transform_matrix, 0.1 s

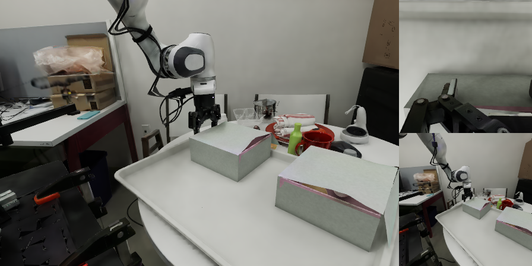R 635 175 65, -2 -2 -100, 100 7 -2, 83. Camera 142 -382 390, 59 71 -39, 75 -66 -6
matrix: -0.075 0.997 -0.016 0.635 0.997 0.075 -0.020 0.175 -0.019 -0.018 -1.000 0.065; gripper: 0.083

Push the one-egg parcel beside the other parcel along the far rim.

matrix: -0.062 0.998 -0.009 0.635 0.998 0.062 -0.001 0.144 -0.001 -0.009 -1.000 0.068
